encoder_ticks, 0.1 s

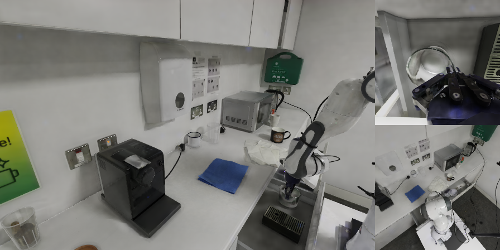R joints 6 7 -24 -164 19 170 -37, 316 -134 -115, -1 0 -100, -2 100 0, 4. Camera 226 789 590, 61 -71 -36, -76 -65 0
2118,2128,1779,178,2266,3977,1632,4

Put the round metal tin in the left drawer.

2061,2169,1846,197,2354,4003,1550,0
